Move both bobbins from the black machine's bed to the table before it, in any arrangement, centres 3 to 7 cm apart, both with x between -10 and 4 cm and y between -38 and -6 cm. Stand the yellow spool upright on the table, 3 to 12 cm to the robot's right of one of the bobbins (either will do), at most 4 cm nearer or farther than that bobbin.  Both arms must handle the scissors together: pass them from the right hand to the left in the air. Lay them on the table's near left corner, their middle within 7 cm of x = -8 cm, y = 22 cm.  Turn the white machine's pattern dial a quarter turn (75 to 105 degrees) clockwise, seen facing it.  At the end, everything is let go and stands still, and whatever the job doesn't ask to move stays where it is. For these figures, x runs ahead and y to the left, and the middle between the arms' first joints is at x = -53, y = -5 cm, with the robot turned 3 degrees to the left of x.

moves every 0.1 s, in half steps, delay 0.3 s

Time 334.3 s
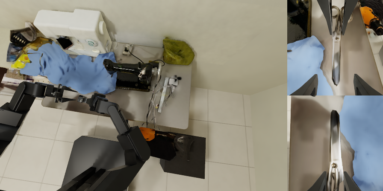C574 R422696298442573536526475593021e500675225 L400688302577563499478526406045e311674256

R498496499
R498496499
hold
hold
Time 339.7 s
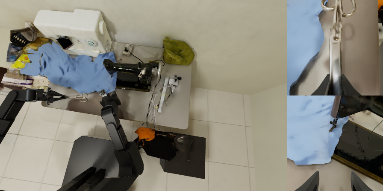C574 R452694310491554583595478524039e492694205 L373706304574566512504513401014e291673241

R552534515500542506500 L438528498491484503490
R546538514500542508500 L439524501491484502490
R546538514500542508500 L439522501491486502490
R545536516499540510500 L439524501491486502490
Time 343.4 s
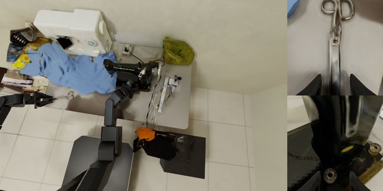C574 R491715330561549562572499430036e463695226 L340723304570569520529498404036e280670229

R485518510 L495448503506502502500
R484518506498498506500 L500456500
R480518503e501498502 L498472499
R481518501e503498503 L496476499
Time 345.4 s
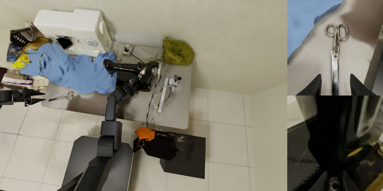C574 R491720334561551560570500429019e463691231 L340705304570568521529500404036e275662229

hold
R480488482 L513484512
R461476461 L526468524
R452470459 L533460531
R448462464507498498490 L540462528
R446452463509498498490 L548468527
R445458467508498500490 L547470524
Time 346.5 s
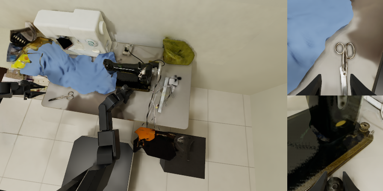C574 R480715319562553558569499427019e461699220 L347693313569569522530501405036e279660238

R480514456 L552484543510496503505
R483508472 L543490530
R483514480 L547494533508498500508
R483512489 L547504545513494504508
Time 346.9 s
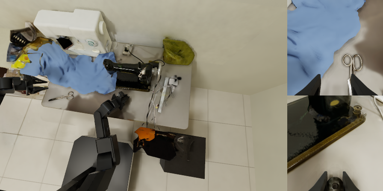C574 R474717309562553558569499427019e460703212 L355687320568569527531506405039e283660243

R481510492e499502496 L549498533511498499505
R481514494e502500501 L557496534511498499507
R486500506 L546502547515494505507
R501498504 L544498536512496501500
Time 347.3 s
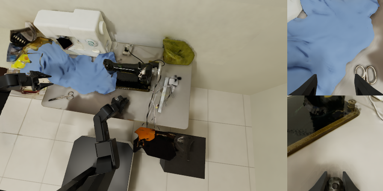C574 R473721304563551558568499427019e459705208 L362686327565568534533514407048e289661248

R501498504 L557498534513498500508
R501498504 L554506543515494505507
L549502531510498501500
R501500502502500501520 L555500533510498501507
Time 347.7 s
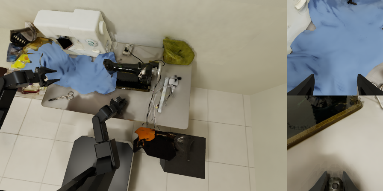C574 R470722304562552559569500428019e459705207 L370684334562566543535525410056e296664253

R501500502502500501520e512494508 L549506546515494506507
R501500502500502500518e514494510 L546506535510496503505
R503462505 L555506527508498500508
R502438501 L544510536513496506507
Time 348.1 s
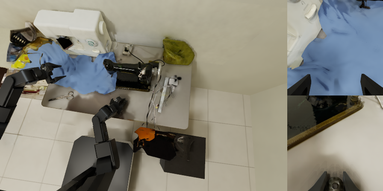C574 R470723304562552559569501427027e459705207 L377684342557563552538537415065e303665258

R499424502507498498500 L545508536512496503500
R526436524511498497500 L554504535512496503508
R549462540509500498500 L554506537511496505508
R562480537 L550508534510498503500
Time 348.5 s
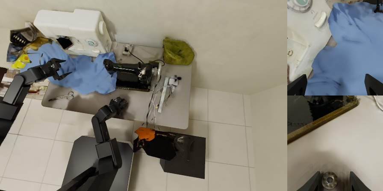C574 R470720302562555556568498427037e463704209 L385683349554559560539546420073e310664262

R575490535502506499495 L549508533512496503507
R577500535501506498495 L544512536511494505507
R581500537501508498500 L550512534509496505500
R555498525502506499500 L537508522505498504500
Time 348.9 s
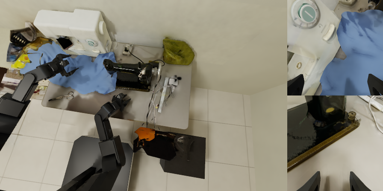C574 R477713308561551560570500429036e468701212 L393682357550554568540555427082e318663266

R556498523502506499500 L535508521505498504507
R560504530 L535510531511496505507
R577498535501506498500 L545512532511496505500
R564492523501508498500 L543512517
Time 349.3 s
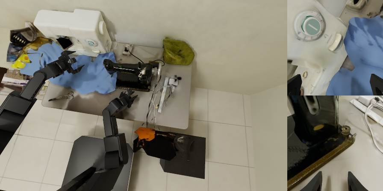C574 R488714314563550560569500427032e472698216 L400681362547549573541562432089e326661270

R549498517500506500494 L533514514503498503507
R536502519502502501494 L519512520505496504507
R543498517 L524512518503498503500
R542494514502506501500 L528510510503500503500
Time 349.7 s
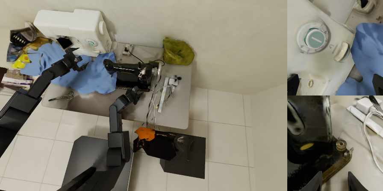C574 R498714319564549559568499427031e475696219 L406681368544545578541567438095e333659272

R536494513 L525508507
R528496512 L517510507501498502500
R524496509 L514510508
R527494508 L520510504501500502500
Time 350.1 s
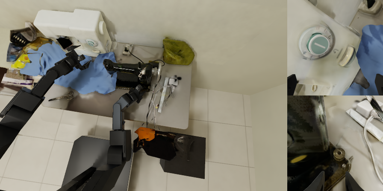C574 R503715322564549559568499427026e476694221 L409681371542542580541570442100e338657274

R527492508 L522508504
R527492508 L522508504501500502500
R521492506 L516508503
R516492503 L513510498
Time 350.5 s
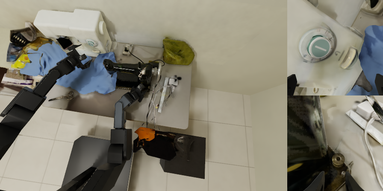C574 R506716323564549559568499427026e477693222 L410681373541541582541572444100e340656274

R512492503 L509510497
R512492503 L509510497
R510492503 L509510497
R510490503 L509510497
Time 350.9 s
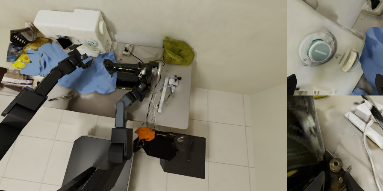C574 R508716324565549559568499426026e478692223 L411681373540540582541572444100e342656275

R510490503 L509508497
R506496500 L507506498
L502506501
L498504499
hold
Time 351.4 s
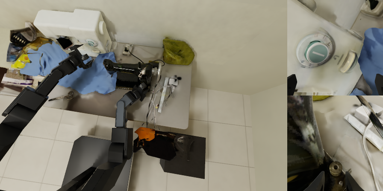C574 R509715325565549559567500426026e478692223 L412682373540541582541572444100e343656275

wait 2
R507510506
R512516510
R508516507
R503512509
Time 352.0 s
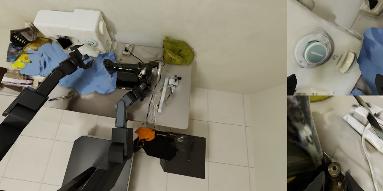C574 R509715325565548559567500426026e478691223 L412682373540541582541572444100e343656275

R501512511
R499510510
R495510509
R495512511
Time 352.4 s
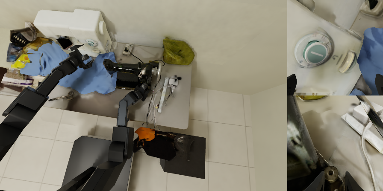C574 R512718326566548558566500425026e478691224 L412682373540541582541572444100e343656275

R494512507
R492514506
R492518506
R490518505
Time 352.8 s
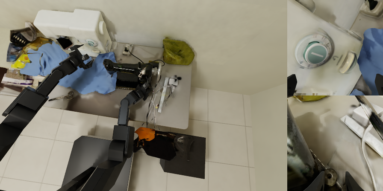C574 R514718327566547558566500425026e479690226 L412682373540541582540572444100e343656275

R489518503
R485518502497500503475
R484518499497500503475
R482518499497498503487
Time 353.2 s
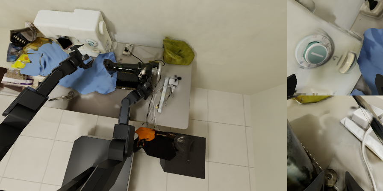C574 R515718328567546558566500425026e479689227 L412682373540541582540572444100e343656275

R479514502
R480508504
R482506505
R482508505
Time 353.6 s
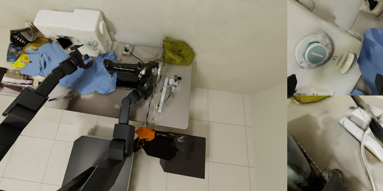C574 R516719328567547558565499424000e479689227 L412682373540541582540572444100e343656275

R482508503
R489506501
R511498497
R521494494
R516496494
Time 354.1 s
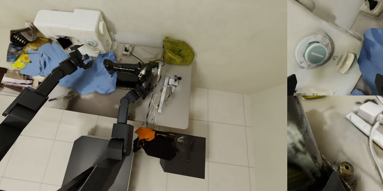C574 R512720329565549559567501426000e477689228 L412682373540541582540572444100e343656275

R516496494
R516496496
R511496497
R504498499
hold
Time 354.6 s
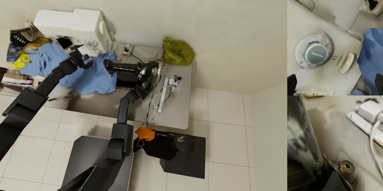C574 R512720329565548558567501425000e477689228 L412682373540541582540572444100e343656275

hold
R496486499502504501500
R495472496504508501500
R495472496511516505514
R494474498517522507514
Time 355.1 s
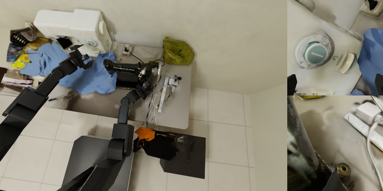C574 R514720328566548558566500425000e477689227 L412682373540541582540572444100e343656275

R487490502512518510513
R472502509511514512521
R478500512514518510520
R482502511508512509513
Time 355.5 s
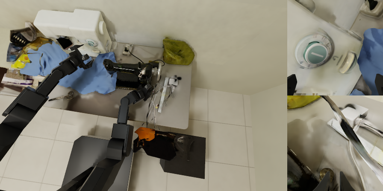C574 R517717324573546551555505417012e476689228 L412682373540541582540572444100e343656275

R478502512502502507500
R483500509
R485498508
R483498508
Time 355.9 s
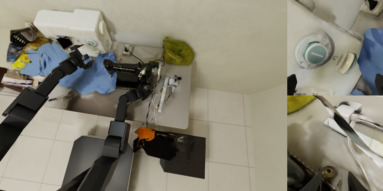C574 R516718324575546547547512413032e472689230 L412682373540541582540572444100e343656275

R485498508
R485498508
R489496507
R496494505
R499496502
hold
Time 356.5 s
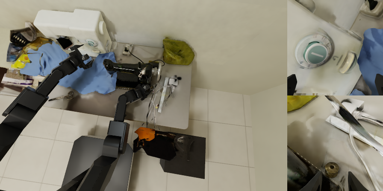C574 R514718325575547547548512413032e471689231 L412682373540541582540572444100e343656275

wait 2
R507506506
R512512510
R512514510
R512516503
